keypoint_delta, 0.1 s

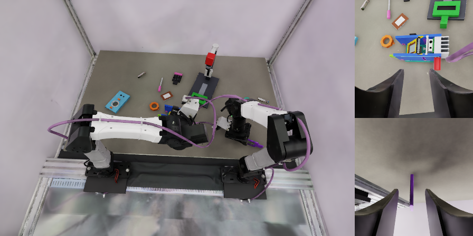R 343 834 348, 24 97 -11, 40 1 92, 41. L 17 672 374, 7 44 90, 96 22 -18, 41. Camera 869, 1 87 49, 100 -2 0

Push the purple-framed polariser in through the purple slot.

R502513498501499504498499496 L502501500496499501504501499
